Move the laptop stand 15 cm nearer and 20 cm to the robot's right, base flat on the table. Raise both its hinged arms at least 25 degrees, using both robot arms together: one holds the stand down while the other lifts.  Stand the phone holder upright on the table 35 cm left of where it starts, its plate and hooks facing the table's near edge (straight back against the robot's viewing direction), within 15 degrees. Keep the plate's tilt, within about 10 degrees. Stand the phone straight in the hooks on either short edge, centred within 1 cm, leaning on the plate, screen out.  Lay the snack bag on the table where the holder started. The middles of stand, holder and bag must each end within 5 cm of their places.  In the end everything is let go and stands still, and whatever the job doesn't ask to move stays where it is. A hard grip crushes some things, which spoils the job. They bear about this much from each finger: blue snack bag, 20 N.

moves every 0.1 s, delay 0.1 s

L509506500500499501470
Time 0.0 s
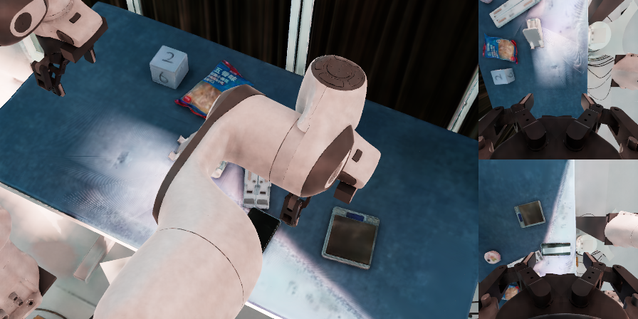C558 R528730369496600499449497414085e469645268 L423726436501600504448504415085e361646331

L518511499501499502470
L535522498501498504473
L550532497501497505482
L565543496501496506491
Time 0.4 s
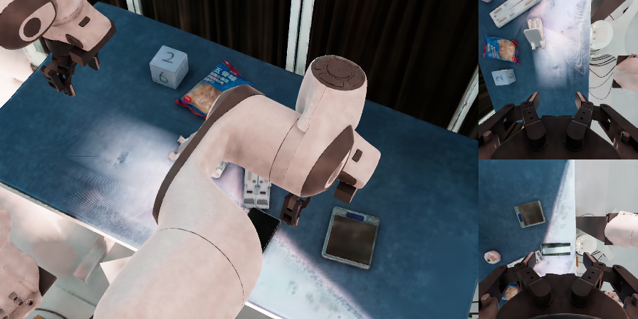C558 R528730369496600499449497414085e469645268 L427728436499600506449505414060e363644333

L574549496500495506500
L579552497500494507500
L580552498500494507500
L581552500500494508500
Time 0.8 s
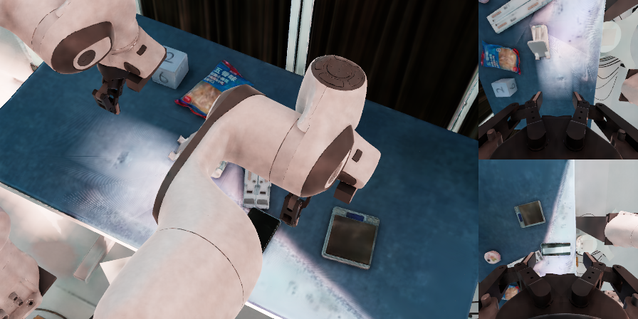C558 R528730369496600499449497414085e469645268 L447741434492599509452504413055e374639345

L580552502500495508500
L581553504500494508500
L581554504501494508500
L577552504501494507500
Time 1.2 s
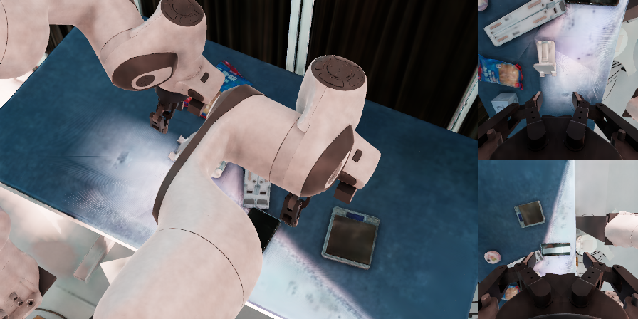C558 R528730369496600499449497414085e469645268 L468754432484598511455502411055e391638365

L573550503500495506500
L553545503499496505500
L534539503499496505500
L517526504500497505500
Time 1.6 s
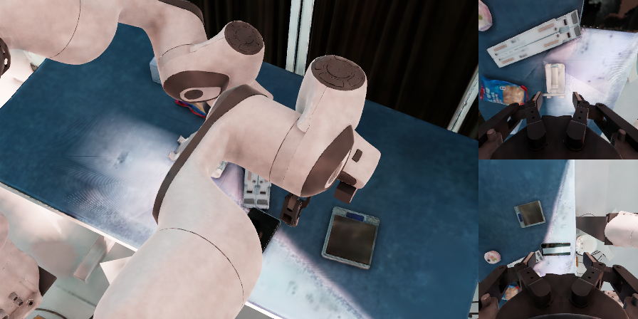C558 R528730369496600499449497414085e469645268 L487768432480597511458501409055e406644384

L507513504501498504500
L502504504501498503500
L500499503501499503500
L498498502502499503500
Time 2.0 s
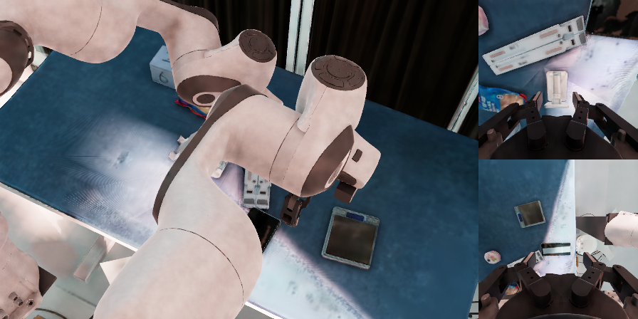C558 R528730369496600499449497414085e469645268 L491773432479597509459500409055e410648390

L497499502501499503500
L498501501501499503500
L499501501
L500502501
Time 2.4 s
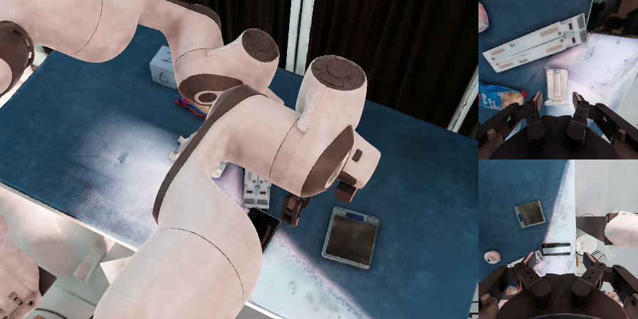C558 R528730369496600499449497414085e469645268 L490773433477597510460500408055e411648390

L501502500
hold
hold
hold
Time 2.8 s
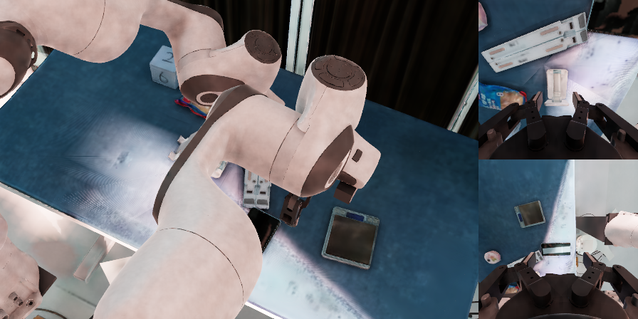C558 R528730369496600499449497414085e469645268 L491773433476597510460499408055e411648390

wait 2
L496509502
L493519503500501500500
L489532505
L489539504
L492534502
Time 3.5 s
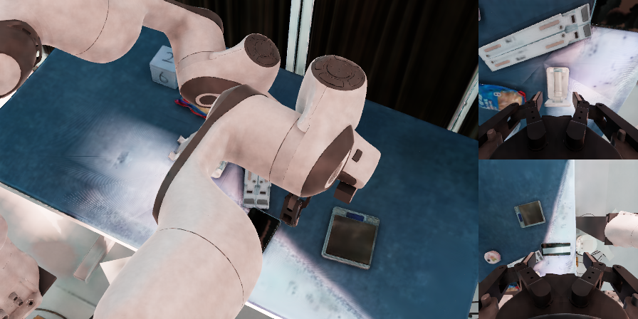C558 R528730369496600499449497414085e469645268 L488777434474596510460499408055e412650392

L494531500500501497500
L497526500500501496500
L497523499501501496500
L498518499500501496500
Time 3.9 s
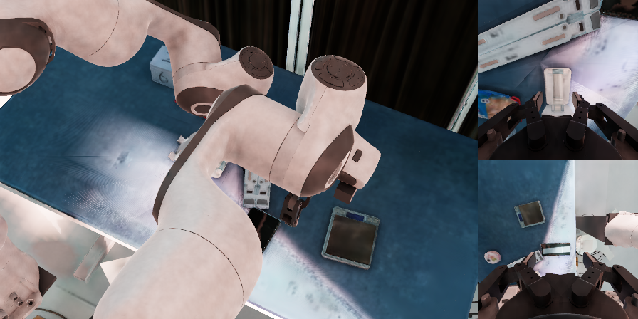C558 R528730369496600499449497414085e469645268 L486786436473596510460498408055e415653396

L498515499500501497500
L499513499500501497500
L500512499500500496500
L500512498500500496500
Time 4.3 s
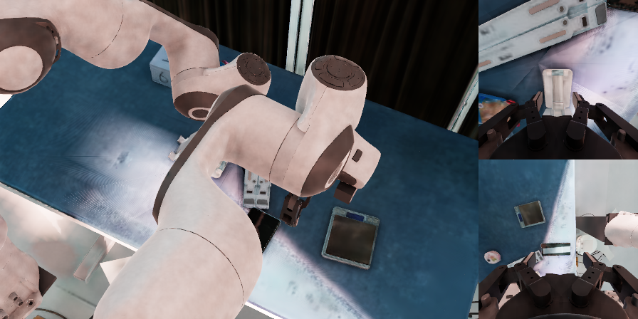C558 R528730369496600499449497414085e469645268 L485790436473596510459498409055e416654397

L499513498500500496500
L499513498501501496500
L500510498501501497500
L500507497500500497500
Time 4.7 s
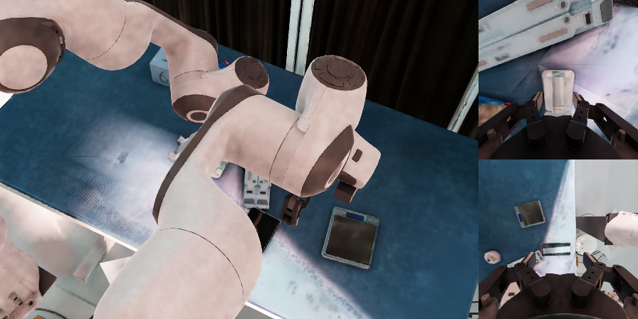C558 R528730369496600499449497414085e469645268 L484793436473596510459498409055e417655398

L501504497500500496500
L502503498500500496500
L502502498500500496500
L501502497500500496500
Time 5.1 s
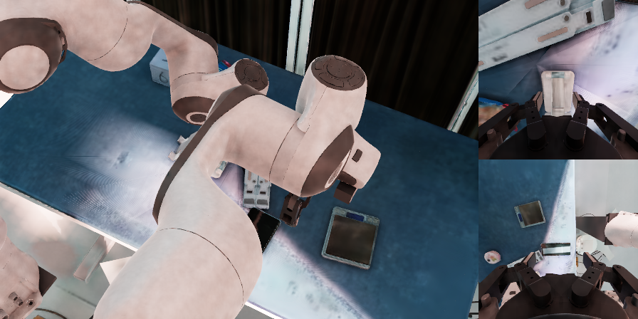C558 R528730369496600499449497414085e469645268 L484794436474596510459499409055e417656399

L500502497
L499501498500500498460
L498499499500500499460
L498497500500500500460
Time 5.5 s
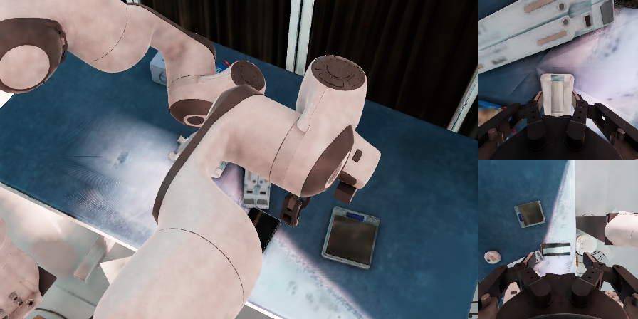C558 R528730369496600499449497414085e469645268 L485796436476597510459500409047e417656399

L499496501500500500460
L499496501500500500466
L499497501500500500475
L498498500500500500478
